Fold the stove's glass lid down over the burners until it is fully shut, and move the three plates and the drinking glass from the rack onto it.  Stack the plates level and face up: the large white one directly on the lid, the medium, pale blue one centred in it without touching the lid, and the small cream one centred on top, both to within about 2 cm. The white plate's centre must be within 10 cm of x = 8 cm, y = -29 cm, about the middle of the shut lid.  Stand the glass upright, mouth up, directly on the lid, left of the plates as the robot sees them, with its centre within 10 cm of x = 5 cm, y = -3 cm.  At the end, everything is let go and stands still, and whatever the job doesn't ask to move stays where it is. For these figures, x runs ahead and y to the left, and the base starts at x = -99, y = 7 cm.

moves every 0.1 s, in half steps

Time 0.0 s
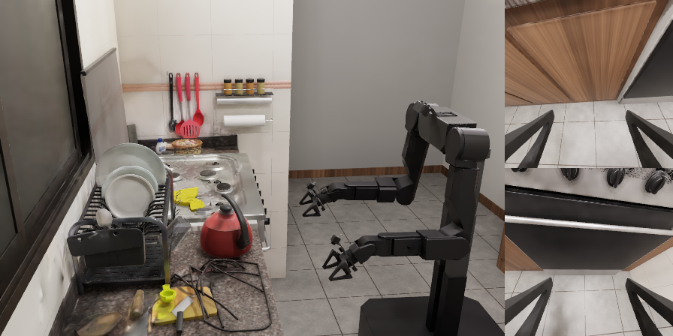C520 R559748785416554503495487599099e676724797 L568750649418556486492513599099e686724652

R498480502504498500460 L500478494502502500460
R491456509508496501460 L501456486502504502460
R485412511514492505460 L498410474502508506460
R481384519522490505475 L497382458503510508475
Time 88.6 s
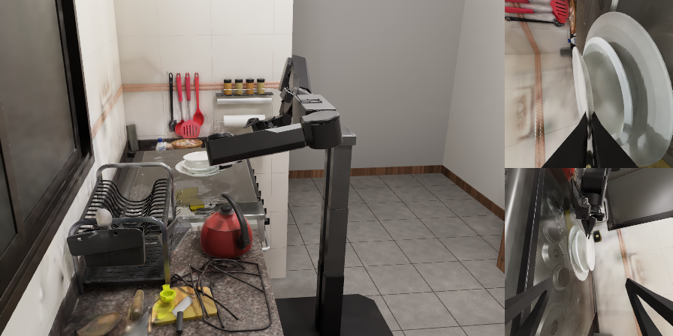C520 R497671815432517429470405506099e547594862 L455683774436536567523593473004e473630673

L506522499e503530494
L508520501e503528494
L504512498
L500508498
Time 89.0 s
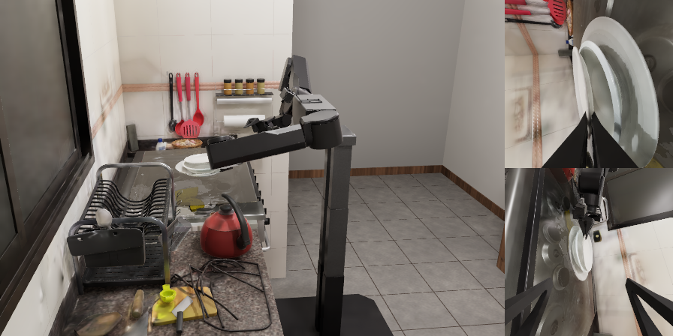C520 R497671815432517429470405506099e547594862 L456685774436537568524593472004e473633673

L500508496
L500506498
L500506498
hold
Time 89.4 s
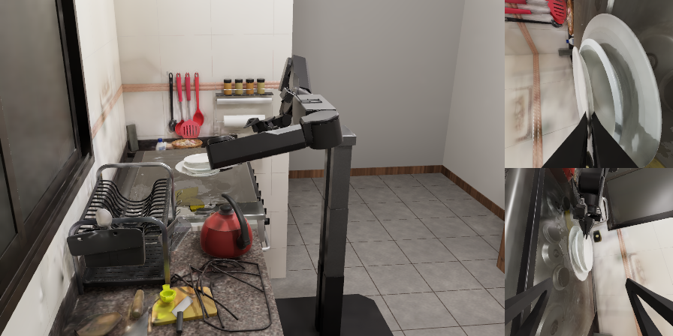C520 R497671815432517429470405506099e547594862 L456685774436537568524593472004e473633673

hold
L502504500
L500504500
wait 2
L496508502
L492514503
L492512501
L498508502
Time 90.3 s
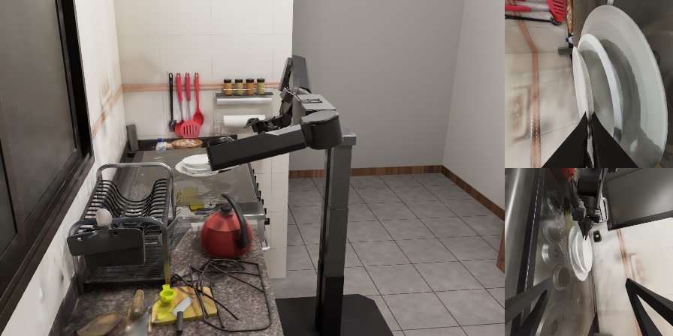C520 R497671815432517429470405506099e547594862 L454686774436536567524593473004e473634673

L502498504500502500514
L501494506500502500513
L500494504500500500511
L502500504
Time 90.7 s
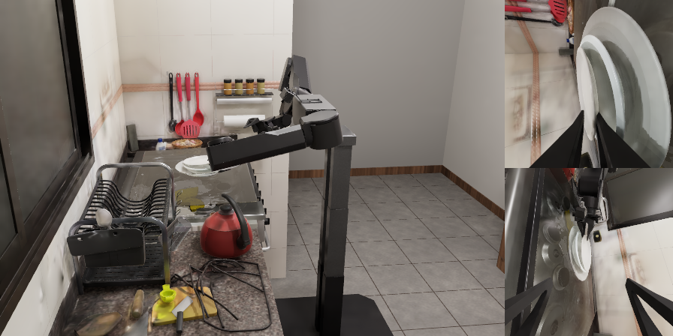C520 R497671815432517429470405506099e547594862 L454686774436536568524593473015e473634673

L502502504491500491505
L502504502481500484505
L499492508476504482500e497462512
L501494510472504477500e496460520
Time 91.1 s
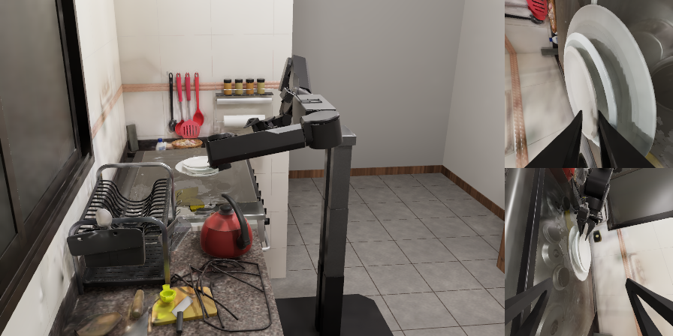C520 R497671815432517429470405506099e547594862 L455689773442555561537584460020e473629674

L501490508476500478500
L502488504472502479500
L502484502474502479500
L500482502474500479500
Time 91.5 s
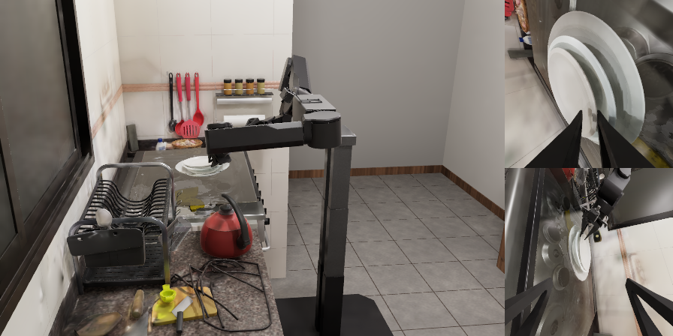C520 R497671815432517429470405506099e547594862 L457688772456576548552565445020e472620677

L502480496483500488500
L502474496e500490496
L515470487502502504500e499504474
L526466484508502505500
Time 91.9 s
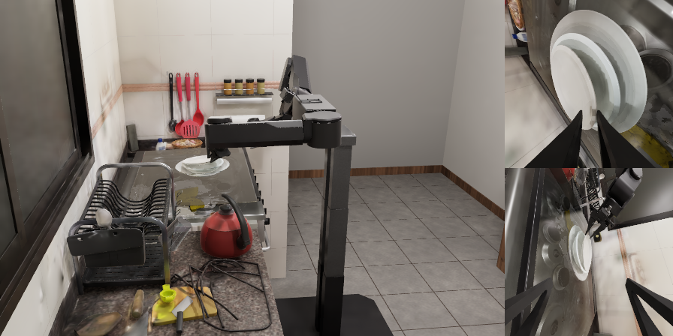C520 R497671815432517429470405506099e547594862 L456682771455577545553564444020e473616676

L538450463515498508540
L547434450521496512540
L544442436520490504540
L541462434517484494535
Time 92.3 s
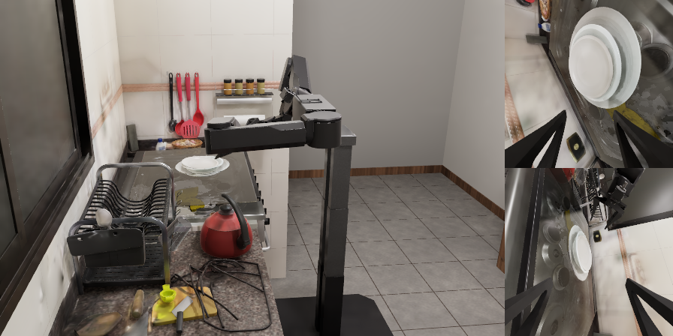C520 R497671815432517429470405506099e547594862 L459669760445567549554574459071e474617662

L533480453513488491524e510528441
L531486451513488489510e512536441
L529482445515480487500
L525482448511484491500
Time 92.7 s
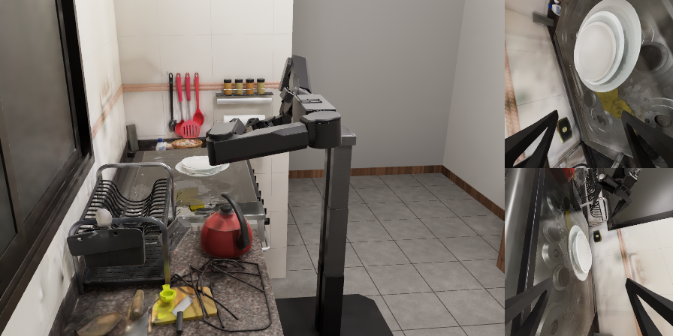C520 R497671815431517429470405506099e547594862 L460664750441565547563574476088e476621650

L527482450511486491500
L527478444515482489500
L525484450513486491500
L525484448511486491500
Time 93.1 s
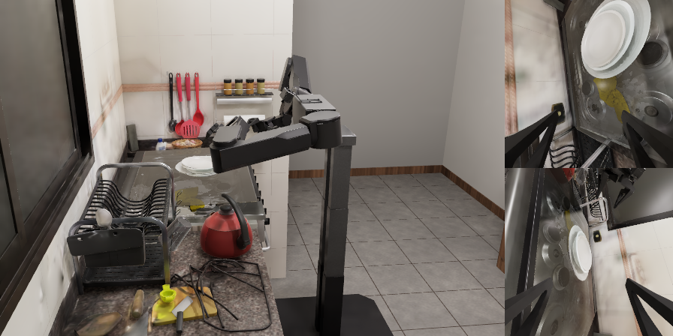C520 R497671815431517429470405506099e547594862 L461659739437564544569572494088e480624639

L525478446515482489500
L525480452513486493500
L523484448511484493500
L527482446513482489500e526492454
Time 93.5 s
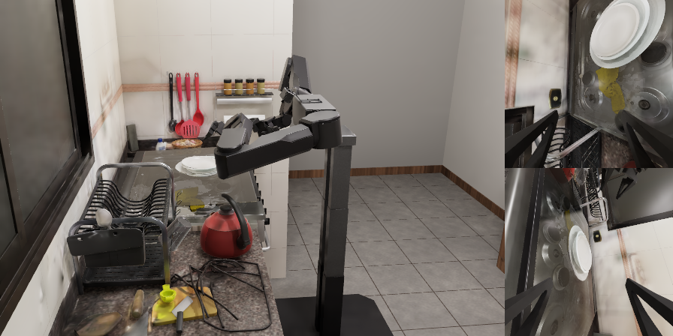C520 R497671815431517429470405506099e547594862 L463653729434563541572568513088e484625631

L527484452513486491500e524482458
L519482444509484495500
L522476442511482493500
L521482450511486495500
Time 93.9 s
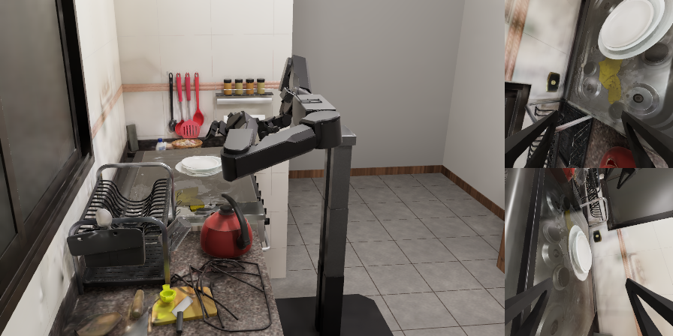C520 R497671815432517429470405506099e547594862 L464649717431563536572562530088e490623622

L519484448513484495500
L522484442513480491500e538476455
L521490448511484491500e536470459
L517486445508486497500
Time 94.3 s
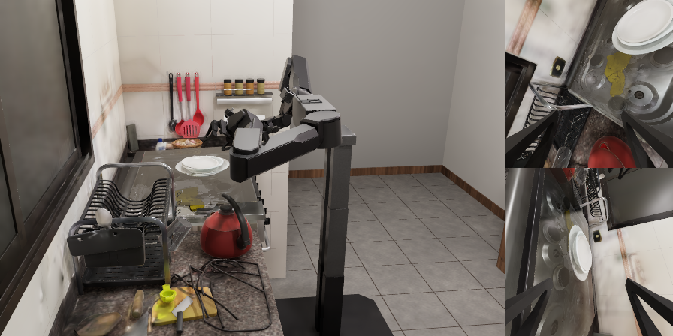C520 R497671815432517429470405506099e547594862 L464645706429563531569555548088e497620613

L520492442511482491500
L519496446509484493500
L517492445511484495500e548482458
L520498442513480491500e556482457
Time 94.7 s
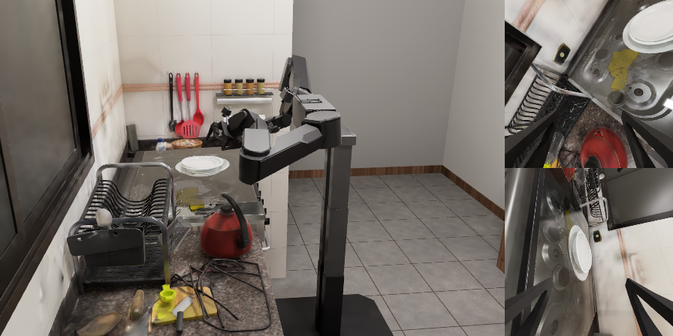C520 R497671815431517429470405506099e547594862 L465642694428564527563545563088e506619606

L516496439509482495500
L515502443511484493500
L516500439513482491500
L514502441511482493500e564494462
